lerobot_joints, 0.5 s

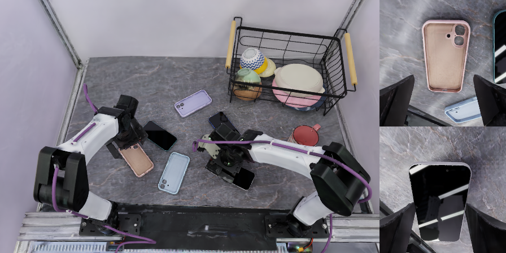R joints 49 88 52 -38 -2 -12, 181 -94 54, 14 23 -96, 88 -47 2, 72. L joints -13 85 55 -49 -14 -50, 259 261 74, 21 19 -96, 62 -78 -2, 85. Camera -168 12 973, 50 3 -87, 1 -100 -3
{"right_j1.pos": 48.5, "right_j2.pos": 88.2, "right_j3.pos": 52.3, "right_j4.pos": -38.5, "right_j5.pos": -1.9, "right_j6.pos": -12.5, "right_grip.pos": 84, "left_j1.pos": -12.9, "left_j2.pos": 85.2, "left_j3.pos": 54.6, "left_j4.pos": -49.0, "left_j5.pos": -14.3, "left_j6.pos": -50.1, "left_grip.pos": 100}

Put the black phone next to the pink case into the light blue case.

{"right_j1.pos": 53.0, "right_j2.pos": 97.0, "right_j3.pos": 64.3, "right_j4.pos": -44.1, "right_j5.pos": -8.8, "right_j6.pos": -35.3, "right_grip.pos": 69, "left_j1.pos": -12.8, "left_j2.pos": 84.9, "left_j3.pos": 56.1, "left_j4.pos": -50.2, "left_j5.pos": -13.9, "left_j6.pos": -50.1, "left_grip.pos": 100}
